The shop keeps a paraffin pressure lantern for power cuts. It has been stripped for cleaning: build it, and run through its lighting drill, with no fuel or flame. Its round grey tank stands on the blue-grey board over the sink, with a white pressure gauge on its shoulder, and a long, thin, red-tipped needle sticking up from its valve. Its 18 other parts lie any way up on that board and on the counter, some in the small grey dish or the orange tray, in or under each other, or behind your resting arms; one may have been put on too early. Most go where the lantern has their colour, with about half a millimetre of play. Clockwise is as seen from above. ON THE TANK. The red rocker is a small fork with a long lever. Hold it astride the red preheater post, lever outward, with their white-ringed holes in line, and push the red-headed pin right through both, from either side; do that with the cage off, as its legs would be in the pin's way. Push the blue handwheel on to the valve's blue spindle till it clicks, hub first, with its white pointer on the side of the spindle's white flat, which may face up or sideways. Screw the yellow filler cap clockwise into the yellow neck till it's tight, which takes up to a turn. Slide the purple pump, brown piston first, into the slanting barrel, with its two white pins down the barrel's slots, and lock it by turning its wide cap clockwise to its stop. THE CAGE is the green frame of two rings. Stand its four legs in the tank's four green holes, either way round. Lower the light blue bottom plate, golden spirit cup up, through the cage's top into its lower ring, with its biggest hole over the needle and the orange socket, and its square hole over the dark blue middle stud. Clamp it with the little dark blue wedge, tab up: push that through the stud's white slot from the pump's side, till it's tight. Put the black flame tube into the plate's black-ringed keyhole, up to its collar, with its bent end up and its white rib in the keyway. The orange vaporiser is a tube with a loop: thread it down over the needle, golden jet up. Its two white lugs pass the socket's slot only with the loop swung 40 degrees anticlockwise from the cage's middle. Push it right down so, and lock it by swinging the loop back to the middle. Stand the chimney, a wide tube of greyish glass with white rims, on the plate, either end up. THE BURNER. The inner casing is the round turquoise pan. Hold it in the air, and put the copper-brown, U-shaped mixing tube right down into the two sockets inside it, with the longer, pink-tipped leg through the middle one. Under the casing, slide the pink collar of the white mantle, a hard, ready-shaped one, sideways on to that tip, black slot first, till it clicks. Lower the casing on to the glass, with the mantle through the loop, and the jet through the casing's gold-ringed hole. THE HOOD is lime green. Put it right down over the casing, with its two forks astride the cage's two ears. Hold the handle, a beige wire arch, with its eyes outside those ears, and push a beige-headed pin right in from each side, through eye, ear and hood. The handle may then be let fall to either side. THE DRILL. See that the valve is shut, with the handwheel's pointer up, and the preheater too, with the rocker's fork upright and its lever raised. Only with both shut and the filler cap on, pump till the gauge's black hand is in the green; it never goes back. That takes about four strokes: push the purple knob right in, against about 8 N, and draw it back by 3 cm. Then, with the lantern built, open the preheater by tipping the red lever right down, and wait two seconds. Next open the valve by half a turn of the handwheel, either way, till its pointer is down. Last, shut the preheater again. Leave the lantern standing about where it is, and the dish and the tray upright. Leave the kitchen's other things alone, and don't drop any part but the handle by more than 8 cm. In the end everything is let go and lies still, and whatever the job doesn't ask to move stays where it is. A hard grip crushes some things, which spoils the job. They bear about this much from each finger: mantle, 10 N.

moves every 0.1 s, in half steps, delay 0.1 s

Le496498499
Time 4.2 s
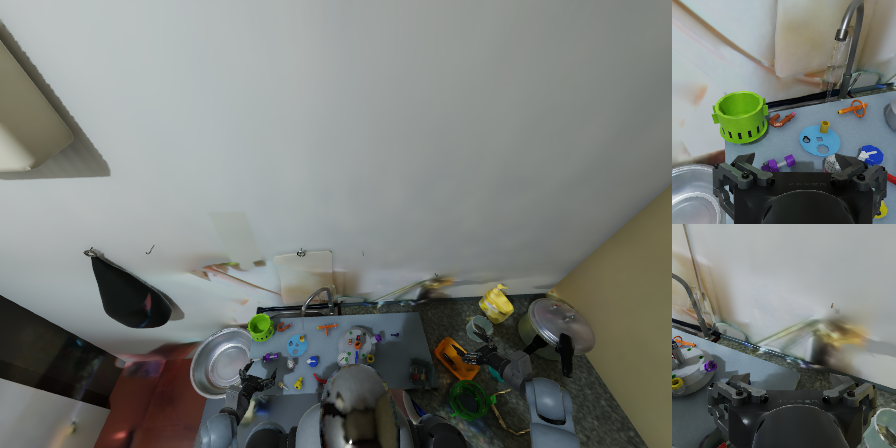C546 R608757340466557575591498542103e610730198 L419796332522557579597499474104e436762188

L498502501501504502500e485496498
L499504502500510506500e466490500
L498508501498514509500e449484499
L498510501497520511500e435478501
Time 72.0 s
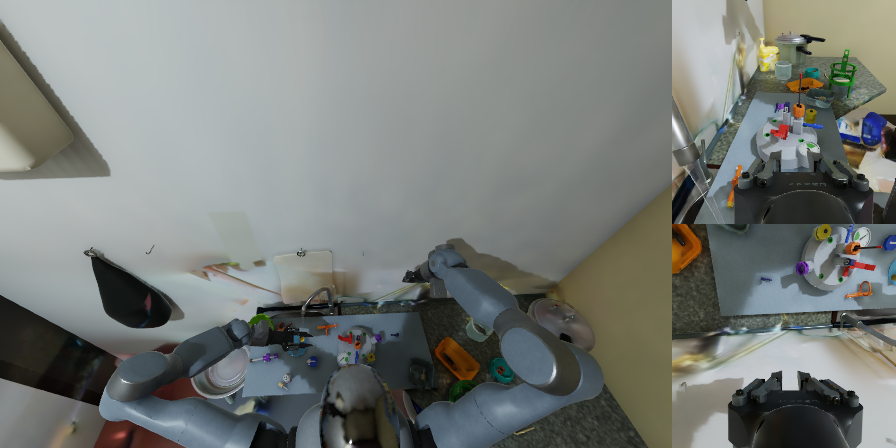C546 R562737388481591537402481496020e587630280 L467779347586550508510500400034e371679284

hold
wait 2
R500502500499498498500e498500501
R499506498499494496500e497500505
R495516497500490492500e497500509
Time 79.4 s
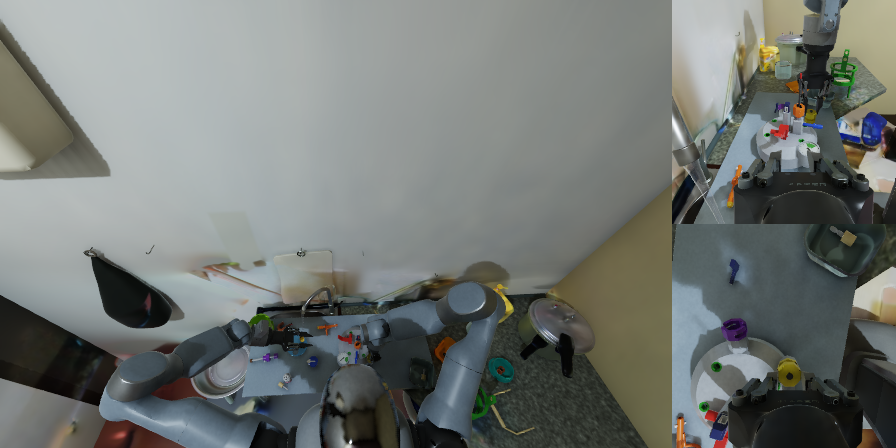C546 R528807337500600500509500400030e587664327 L467779347586550508510500400034e371679284

R501502502499608498490
R501502502499614498490
R501502502500622500490e460468499
R502502501500628500490e454462499
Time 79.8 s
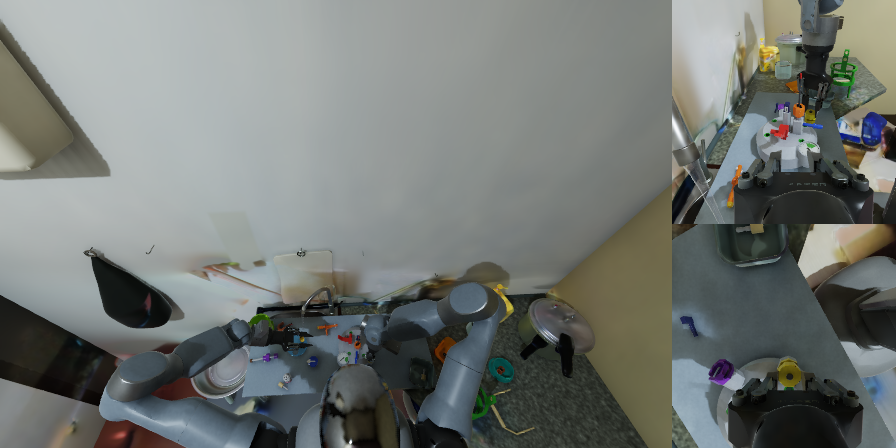C546 R528807337500600499437499422030e587665327 L467779347586550508510500400034e371679284

R502502501501630498490e466476500
R502502501501624498490
R502502501499616498490
R502502501499606498490
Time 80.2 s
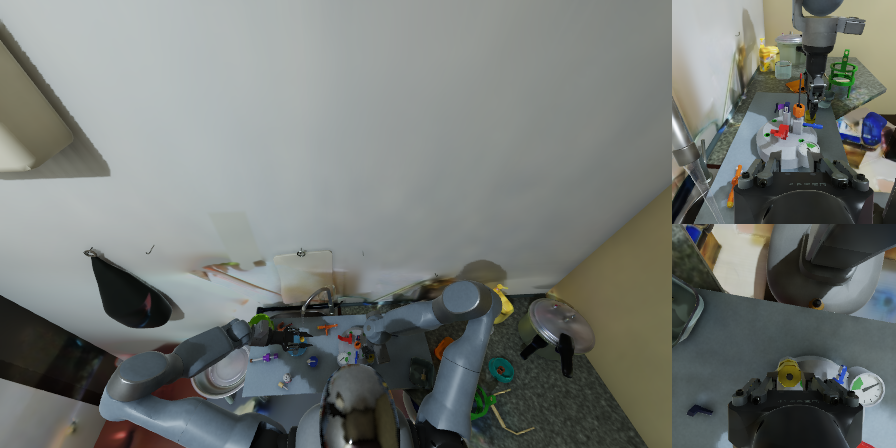C546 R528808337500600499400500501030e585663327 L467779347586550508510500400034e371679284

R501502502500604500490
R502502501500602500490
R502502501500602500490
R502502499499602498490
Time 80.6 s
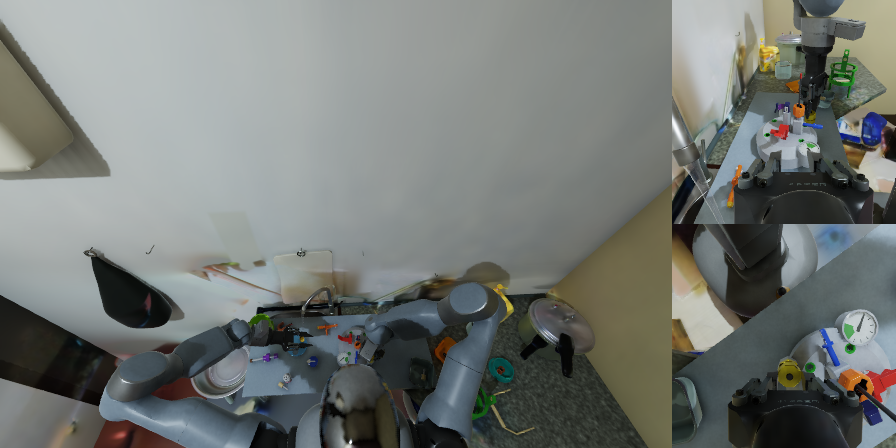C546 R528808337500600499423501564030e589667328 L467779347586550508510500400034e371679284

R502504499499602498490e527530500
R502504499500604500490e475476501
R504502499501602498490
R504502501501610498490e448452501
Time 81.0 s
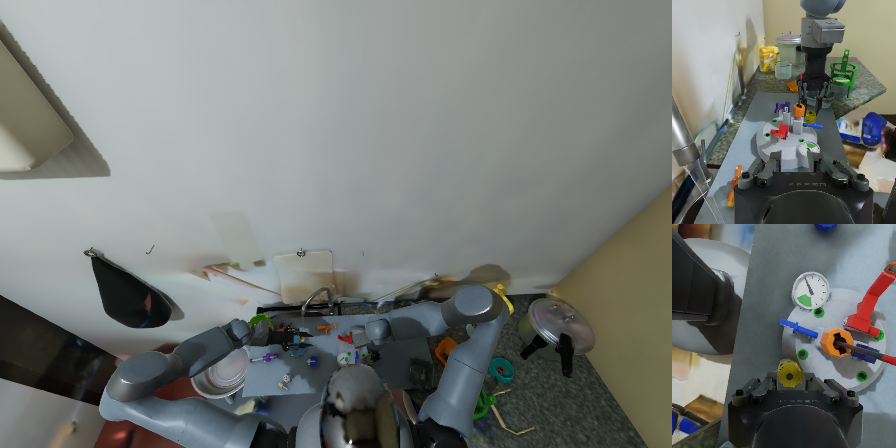C546 R528808337499600499486501599030e592669328 L467779347586550508510500400034e371679284

R504502501501620498490e468472499
R506502500501594498490e468476499
R506502500499568498490
R504502501499538498490
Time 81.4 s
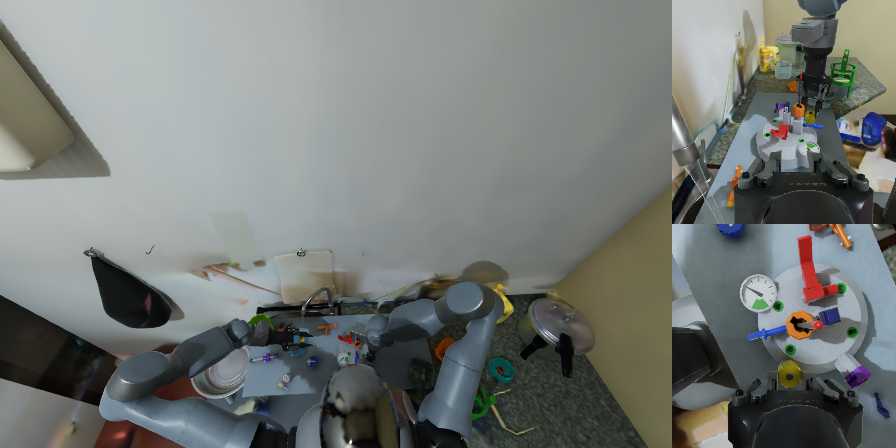C546 R527808337499600499545501589031e585663328 L467779347586550508510500400034e371679284

R504502499499526498490e453466497
R506502500499514498490e455466497
R506502500
R506502500
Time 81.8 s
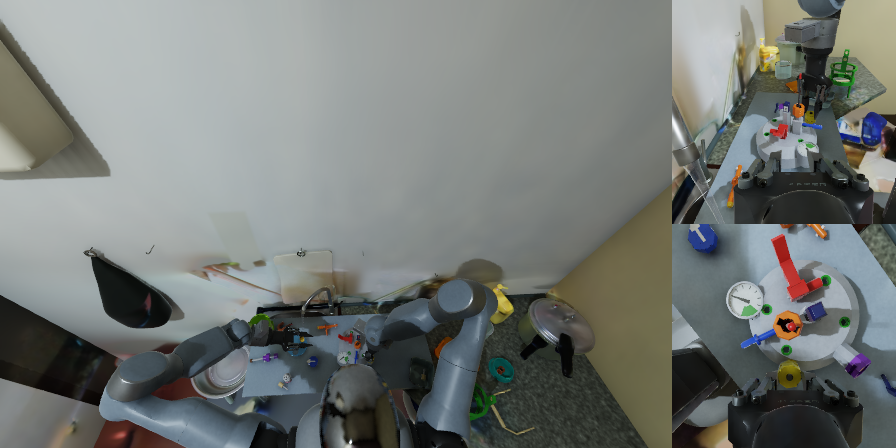C546 R527808337499600499559501581031e579659327 L467779347586550508510500400034e371679284

R506502500
R506502500
R506502500
R506502500
R506502500
R506502500
R506502500
R506502500
R506502500
R506502500
R502500499
R500500500
R500500500500500500514e479486498
R500500500500500500508e480486498
R502500499500500500505
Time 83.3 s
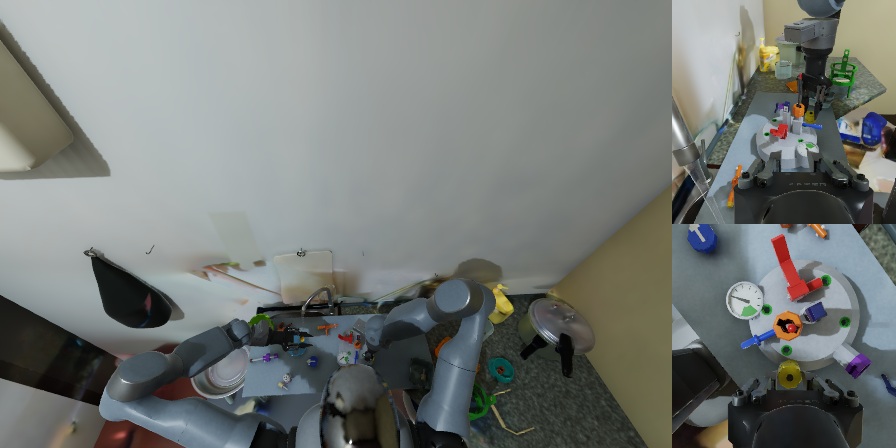C546 R527809337499600499559501581036e577658327 L467779347586550508510500400034e371679284

hold
hold
hold
R502472501 L474512495504498507488
R502446501 L445526491507496517488
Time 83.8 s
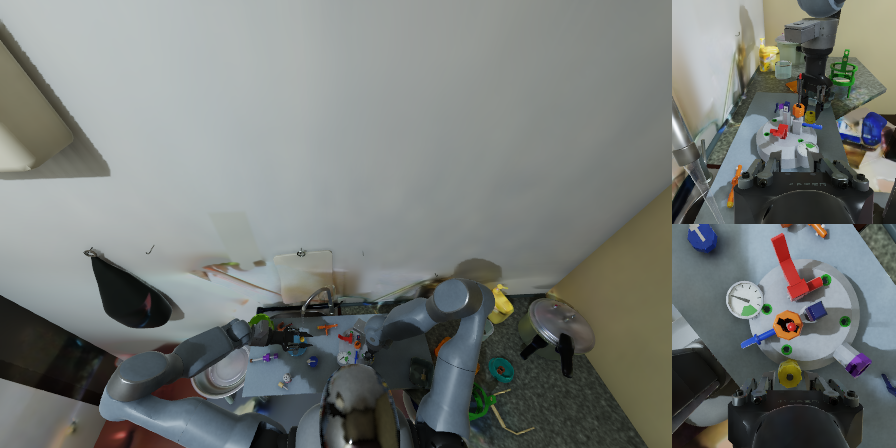C546 R528808336500600499559501581039e577656326 L466780347586551509510501400033e370678283

R504450507504498505500e503446453 L437528492508494519491
R508464506503494511500e505452455 L439524493508494519500
R520472504503492511500 L438526489508494519500
R514482504502496508500 L465514494505496511500
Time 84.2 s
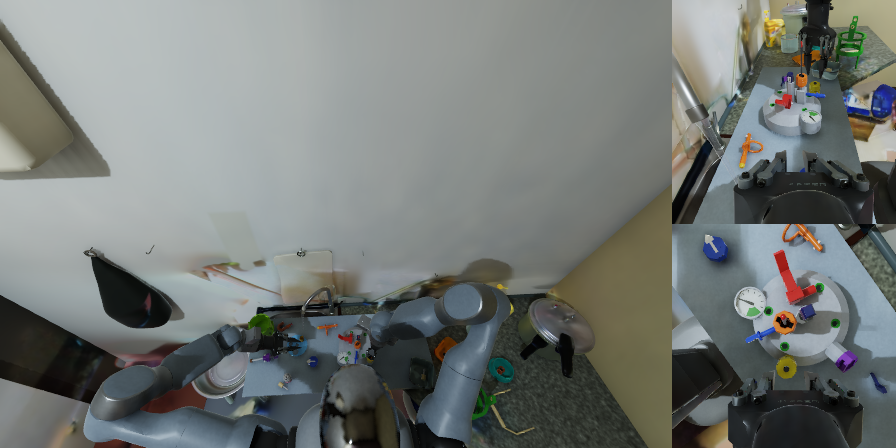C546 R529799338494600500556503583039e579648318 L453787345577562515513508401022e368677274

R514488504503496511495e512480471 L465516494505496511500
R521488506507492517495e524480463 L448524493507496517500
R531488507508492519500 L436528490508494519500
R517494501502494514500 L462514493506496513500
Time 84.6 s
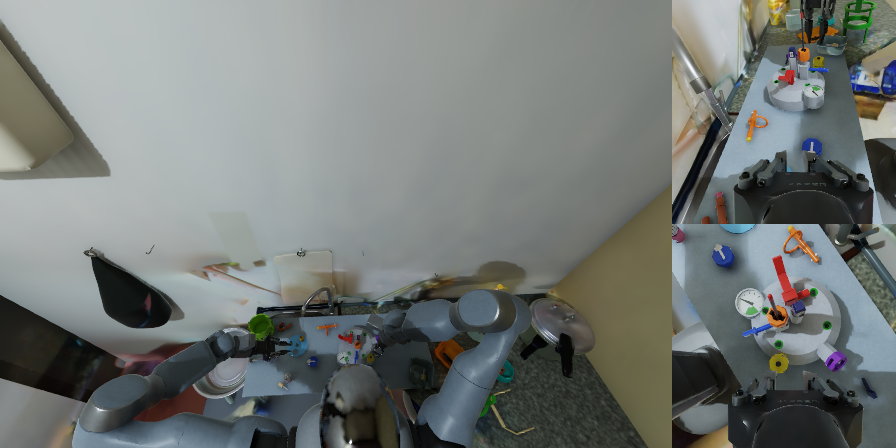C546 R532796339484599504551505586035e585645311 L443792344570569521515514402022e368675269

R518492503502494512500 L462514493506498513500
R520488511507492517500e547504463 L447524491507496517500
R527488513508492520500 L436528490506494519500
R518492505504494513500 L462516493503496511500
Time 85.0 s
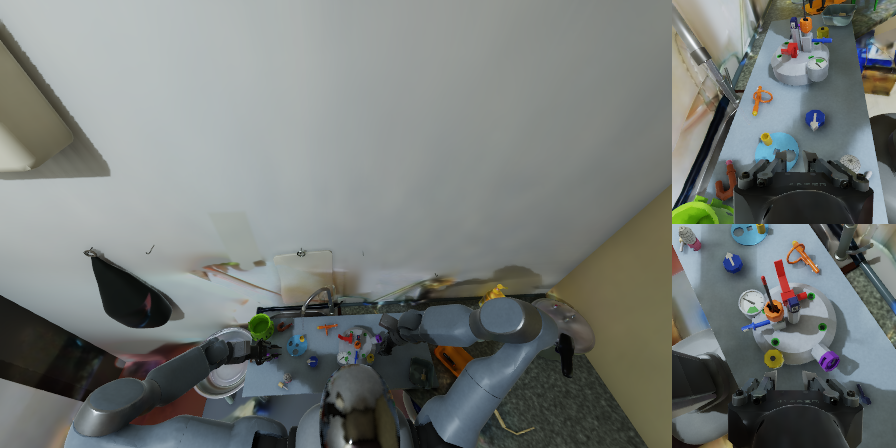C546 R536794340472596506544507589034e596646305 L432797342561575526517521404022e370671267

R519492509504496513500 L460516493506496513500
R522488512505492517500 L447524491507496517500
R529488512506492519500 L438528487506496519500
R518490511506496513500 L460516493504496513500
